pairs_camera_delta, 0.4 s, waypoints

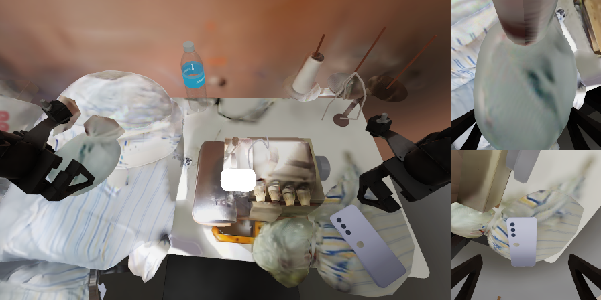R 304 72 385, 1 49 87, 91 -37 20, 99. L -300 40 393, 14 26 95, 87 42 -25, 89. Base. Camera 577, 0 -49 -87

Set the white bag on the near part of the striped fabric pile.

R: position x=+0 y=+0 z=+0 rotation rx=-0.1 ry=+0.0 rz=-0.1 grip=+1 | L: position x=-28 y=+41 z=-1 rotation rx=+0.1 ry=-1.5 rz=-4.6 grip=-40 | base forward=+0 left=+0 turn_left=+0.0
